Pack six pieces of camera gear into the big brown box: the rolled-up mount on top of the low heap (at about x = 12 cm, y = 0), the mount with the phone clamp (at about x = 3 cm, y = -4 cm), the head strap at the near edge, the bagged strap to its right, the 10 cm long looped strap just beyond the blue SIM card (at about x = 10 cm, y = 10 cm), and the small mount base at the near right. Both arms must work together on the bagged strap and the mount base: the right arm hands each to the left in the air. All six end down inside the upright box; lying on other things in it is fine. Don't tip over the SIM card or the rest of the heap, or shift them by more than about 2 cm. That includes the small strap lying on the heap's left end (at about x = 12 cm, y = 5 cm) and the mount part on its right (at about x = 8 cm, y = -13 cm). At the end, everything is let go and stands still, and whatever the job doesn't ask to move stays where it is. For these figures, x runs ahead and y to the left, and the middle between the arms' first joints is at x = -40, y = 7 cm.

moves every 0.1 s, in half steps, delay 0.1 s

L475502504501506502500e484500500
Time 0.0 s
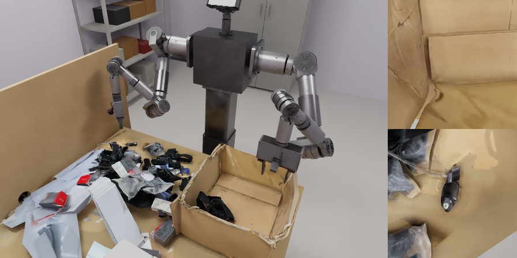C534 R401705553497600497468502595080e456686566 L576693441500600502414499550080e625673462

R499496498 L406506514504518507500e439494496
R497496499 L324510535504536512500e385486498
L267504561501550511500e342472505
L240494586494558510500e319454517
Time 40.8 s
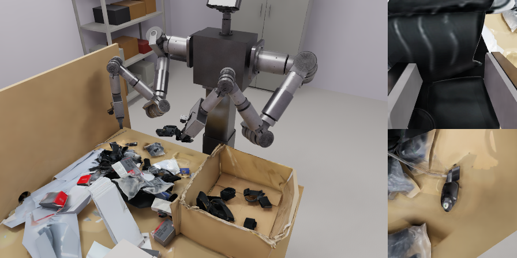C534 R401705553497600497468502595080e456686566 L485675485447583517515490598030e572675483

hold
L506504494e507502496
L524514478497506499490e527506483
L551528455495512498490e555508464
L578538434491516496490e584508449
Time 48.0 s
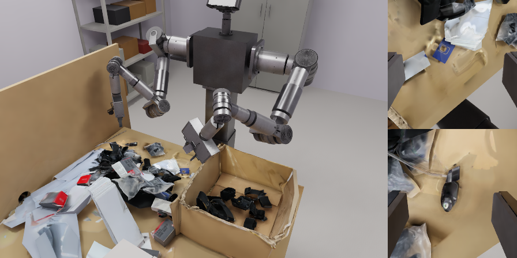C534 R401705553497600497468502595042e456686566 L491682467464583542445445563049e581657465

L452454555514486488500e446468522
L459460551510488490500e454472520
L468468542507492492500e464480517
L480478531506494494500e474484514
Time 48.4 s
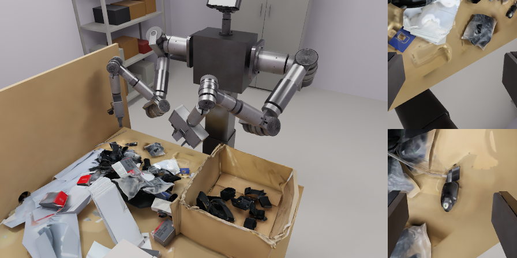C534 R401705553497600497468502595042e456686566 L482673477466582546434444550049e570651469

L487486518e486492508
L495496507e495496503
hold
hold
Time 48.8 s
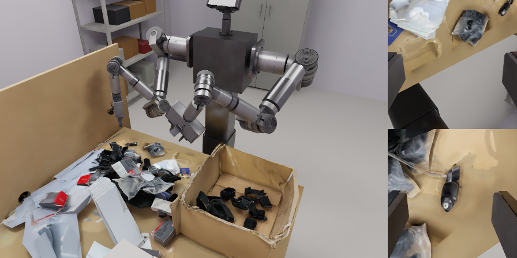C534 R401705553497600497468502595042e456686566 L480671480467582547432445548049e567649470

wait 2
R500504500501502502500e505504504
R502514504503506505500e511516517
R508528507503510510500e521532532
R513540511505512513500e532544547
R521548514505514513500e538548559
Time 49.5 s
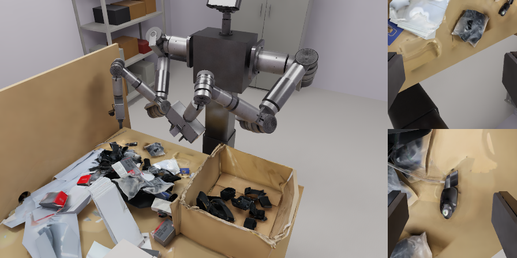C534 R401708553491600499474499597042e459690571 L480671480467582547432445548049e567649470

R529552512503514514500e543550568
R536552512500514513500e547548575
R545552512498512510500e548542577
R549548510499510507500e546534573
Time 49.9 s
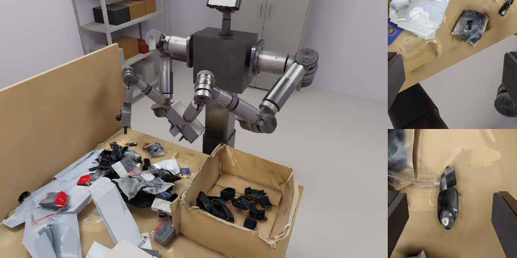C534 R407718555480598500486497599042e467700584 L480671480467582547432445548049e567649470

R547540507498508505500e539526565
R540530506497506504500e532518551
R524518507e520510533
R511508503e508504514
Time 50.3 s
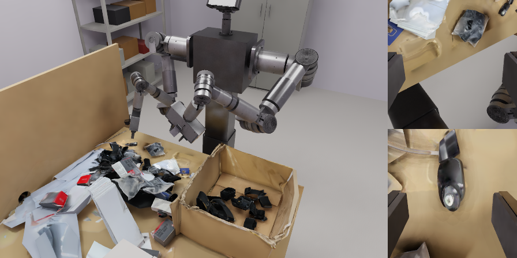C534 R415725556476597499492499600042e474705596 L480671480467582547432445548049e567649470

hold
hold
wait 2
R497530499501500493500e498502505
R493584499501500477500e496506514
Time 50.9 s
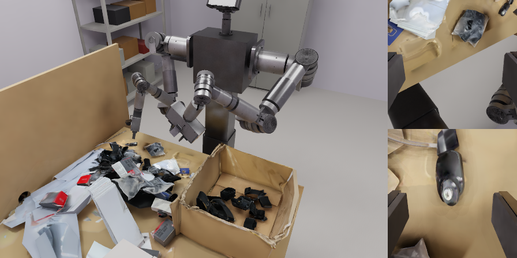C534 R416727555477597499492499600042e475705597 L480671480467582547432445548049e567649470

R495596507501500472500e493506513
R498550510501502486500e496504509
R500512504
hold
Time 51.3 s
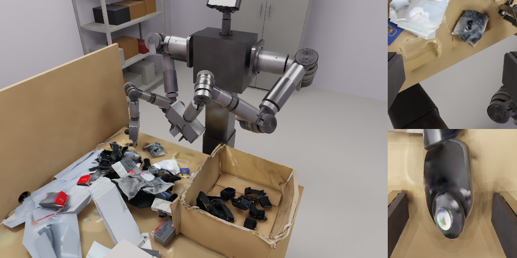C534 R415740556490600499492500600042e474706599 L480671480467582547432445548049e567649470

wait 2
R500502500
R500504500
R500504500e467518522
R500504500e456522528
R489506506
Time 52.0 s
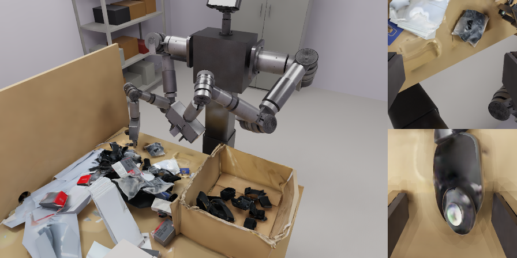C534 R416740555490600498493501600042e472708601 L480671480467582547432445548049e567649470

R495506503
Re471512518
Re471512518
R491502505
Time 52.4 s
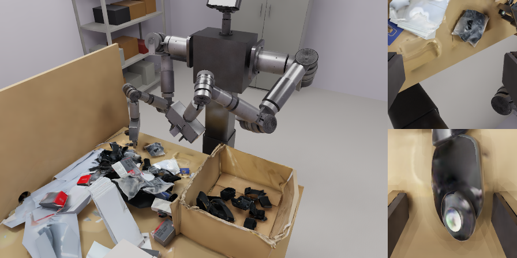C534 R415741555490600498493501600042e467710604 L480671480467582547432445548049e567649470

hold
hold
hold
hold
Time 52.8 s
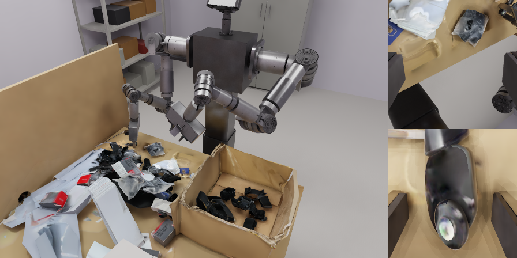C534 R415741555490599499493500600042e466710605 L480671480467582547432445548049e567649470

R500500500500500500494
R500500500500500500494
R500500500500500500487
R500500500500500500487
R500500500500500500487
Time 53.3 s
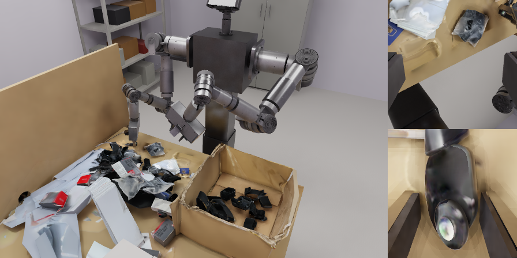C534 R415741555490599499493500600028e466710605 L480671480467582547432445548049e567649470

R500500500500500500487
R500500500500500500488
R500500500500500500488
R500500500500500500494
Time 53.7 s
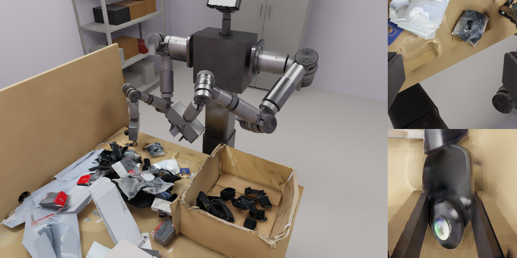C534 R415741555490599499493500600021e465710605 L480671480467582547432445548049e567649470

R500500500500500500494
R500500500500500500494
R500500500500500500504
hold
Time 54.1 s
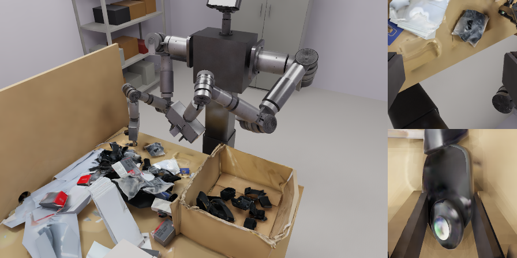C534 R415741555490599499493500600021e465710605 L480671480467582547432445548049e567649470

hold
R511480487492496498500e495500496
R533434460474486494500e486498487
R547398448463478495500e482496480
R537414462471480497500e483496482
R514462484488492499500e491498491
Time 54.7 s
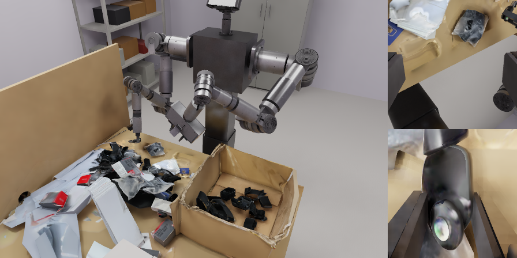C534 R423728548496598481482518597021e464710604 L480671480467582547432445548049e567649470

R498492496
hold
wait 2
R504498491497496499500e502500499
R517494468493490495500e500496491
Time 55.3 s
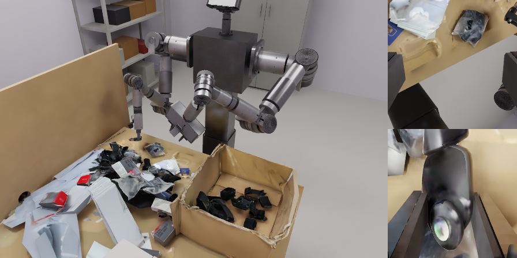C534 R424725547497597477479522595021e462710602 L480671480467582547432445548049e567649470

R534486441486480491500e499492480
R551476414480470488500e497490472
R568466398475466484500e496486463
R582452391472462481500e496482459
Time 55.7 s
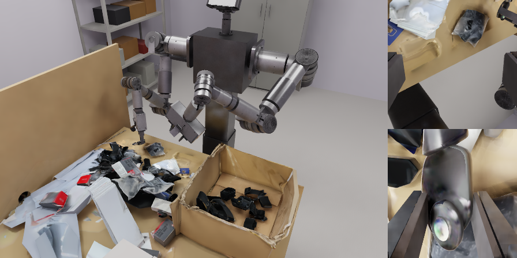C534 R433721532509594466466535587021e462708598 L480671480467582547432445548049e567649470

R597438389468458478500e496478454
R607424395467456477500e497476452
R609414408466456475500e497474452
R606408423466460475500e497474456
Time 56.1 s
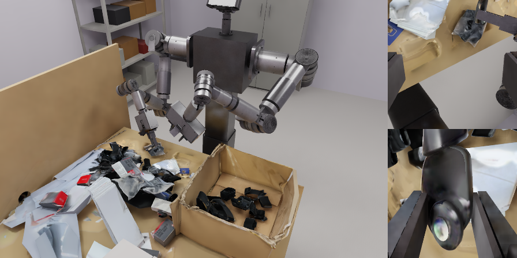C534 R454707510537579452450561562021e461704589 L480671480467582547432445548049e567649470

R599410438471464475500e497476461
R587414454474468477500e496476463
R569424468481476481500e497480470
R550442480485482485500e499484478
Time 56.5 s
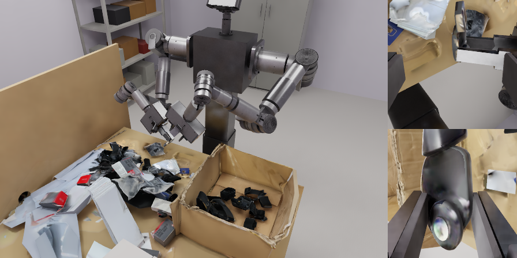C534 R474688497563559450451580533021e460699581 L480671480467582547432445548049e567649470

R528466489491488491500e500490487
R510488497e500496496
hold
hold
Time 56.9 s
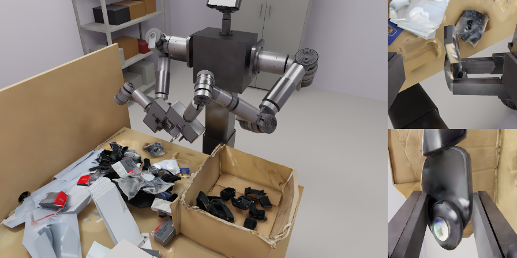C534 R480682495570553452454585525021e460697578 L480671480467582547432445548049e567650471

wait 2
L487530514e496518509
L467586545e490554532
L467598558e488564538
L485552535e493534522
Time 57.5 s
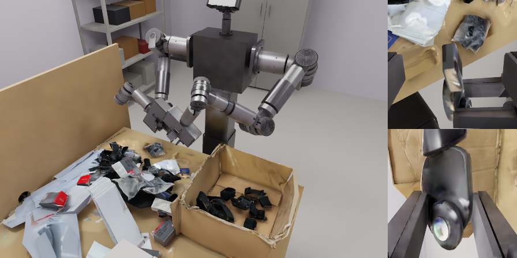C534 R480682495570553452453585525021e460697578 L475681485466582547431445547049e567655473

L498514513
hold
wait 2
L500498500500500500494
L500500500499500498494
